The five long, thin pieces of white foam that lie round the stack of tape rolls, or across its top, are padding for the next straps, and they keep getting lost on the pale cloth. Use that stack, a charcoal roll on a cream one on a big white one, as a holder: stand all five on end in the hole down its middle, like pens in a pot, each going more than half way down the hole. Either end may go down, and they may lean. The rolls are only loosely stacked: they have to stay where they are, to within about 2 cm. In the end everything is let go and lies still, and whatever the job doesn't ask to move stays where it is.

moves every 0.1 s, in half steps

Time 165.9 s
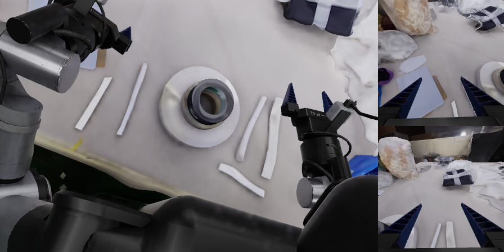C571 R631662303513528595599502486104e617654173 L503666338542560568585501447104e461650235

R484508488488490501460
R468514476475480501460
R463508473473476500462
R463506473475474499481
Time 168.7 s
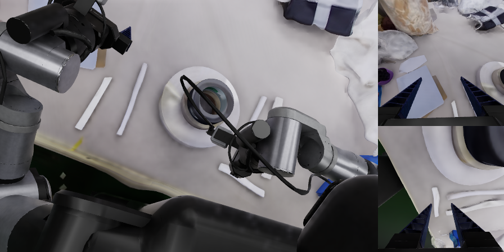C571 R592693255511599493550500587051e639627238 L503666338542560568585501447104e461650235

R502518479491484484500e477478536
R502510491495490491500
R502508491498494492500
R501510489498492492500e486478525
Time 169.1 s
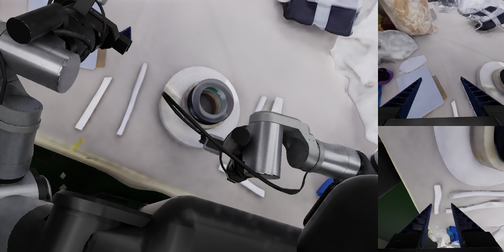C571 R592696252519598490544500590051e635625243 L503666338542560568585501447104e461650235

R501510489495492491500e486470529
R507508494497492490500
R502508491498492492500
R502508491498492492500e482478524
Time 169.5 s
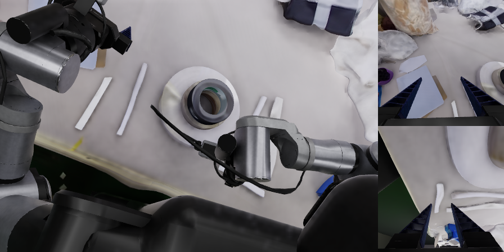C571 R593698249525596489538501592051e633622247 L503666338542560568585501447104e461650235

R501506496498494494500e483468528
R504502501
hold
hold
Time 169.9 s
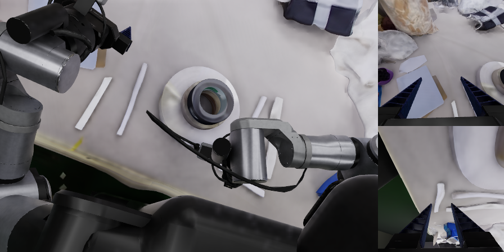C571 R593699249528595489537500593051e631618250 L503666338542560568585501447104e461650235

hold
R498522501500502500500
R498540501
R501542496
R501534496500502500500e489486514
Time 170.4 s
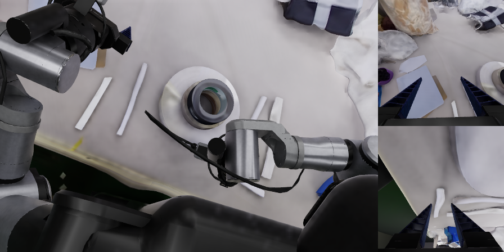C571 R592705249527596489538500593051e630620249 L503666338542560568585501447104e461650235

R501528498e489478518
R507516504
R502514499
R498514501
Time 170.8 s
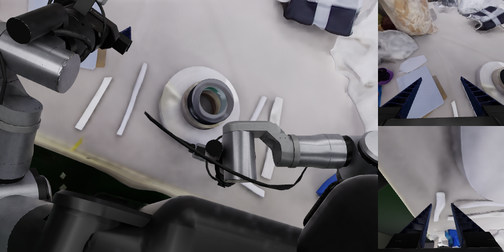C571 R593709249527596489538500592051e628618251 L503666338542560568585501447104e461650235

R499516498e490492509
R501516498e490490509
R503514503
R501512502
